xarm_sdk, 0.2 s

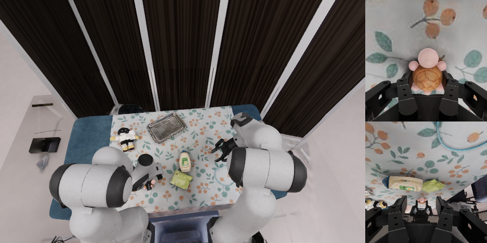R 374 -218 142, -19 73 -66, -97 -25 0, 48. L 266 193 20, -4 13 -99, -96 -29 0, 46. Camera -91 -13 1201, 56 -2 -83, -4 -100 -1
right.set_servo_cartesian([374.0, -218.3, 142.4, 180.0, 48.9, -75.5])
right.set_gripper_position(482)
left.set_servo_cartesian([266.2, 192.8, 19.5, -179.9, 7.7, -73.4])
left.set_gripper_position(464)

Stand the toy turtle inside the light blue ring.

right.set_servo_cartesian([374.0, -218.4, 142.3, 179.9, 48.9, -75.5])
right.set_gripper_position(479)
left.set_servo_cartesian([266.0, 192.9, 19.6, -179.9, 7.7, -73.4])
left.set_gripper_position(64)
